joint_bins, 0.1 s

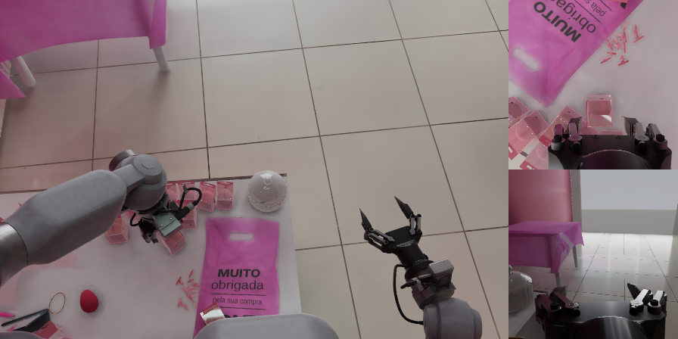R joints -98 64 73 136 38 -35 -25, 417 -328 145, 94 24 -26, 25 -97 1, 88. L joints 96 64 -58 -111 -36 -11 53, 402 166 86, 0 1 -100, -58 82 0, 59. Camera 53 -24 1116, 44 -2 -90, -6 -100 -1

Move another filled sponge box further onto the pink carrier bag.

128 128 128 128 128 128 128 255 132 129 129 128 131 130 124 167
